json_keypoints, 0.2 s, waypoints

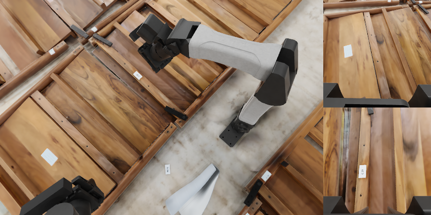R 396 -235 148, 51 1 -86, 0 -100 -1, 33. L 250 205 211, 73 -15 -66, -19 -98 2, 41. Camera 146 -1 753, 20 -20 -96, -73 -69 -1
{"right": {"points": [335.2, -236.7, 251.3, 396.0, -208.9, 148.2, 396.0, -261.6, 147.4]}, "left": {"points": [162.4, 223.5, 291.1, 244.5, 175.5, 211.9, 255.9, 235.0, 210.7]}}

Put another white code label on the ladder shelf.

{"right": {"points": [336.3, -239.3, 242.9, 399.8, -212.3, 141.2, 400.2, -265.7, 141.2]}, "left": {"points": [121.9, 181.5, 265.7, 192.3, 134.0, 175.7, 206.3, 192.7, 175.9]}}
